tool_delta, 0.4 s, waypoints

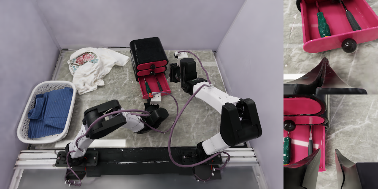R 193 711 549, -19 52 83, 97 -1 23, 31. L 65 813 427, -2 22 97, 100 2 1, 0. Camera 860, 2 86 50, 100 -2 0

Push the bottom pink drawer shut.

R494500495502497500501 L501500499499501498500
